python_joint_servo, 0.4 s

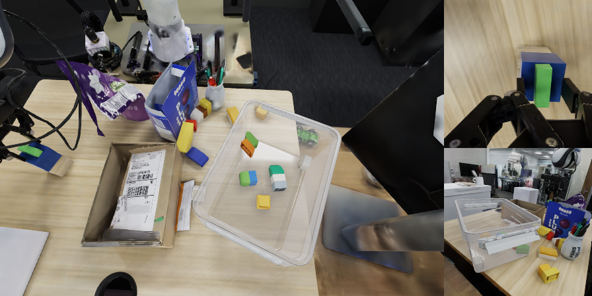R joints -9 16 -18 -117 7 132 78, 529 -260 119, 0 0 -100, 95 -31 0, 46. Camera 753 194 554, -46 1 -89, 1 100 1
arm.servo_j([-0.161, 0.271, -0.307, -2.039, 0.127, 2.301, 1.365])
arm.gripper.move(0.046)

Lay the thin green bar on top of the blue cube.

arm.servo_j([-0.151, 0.185, -0.321, -1.988, 0.087, 2.168, 1.391])
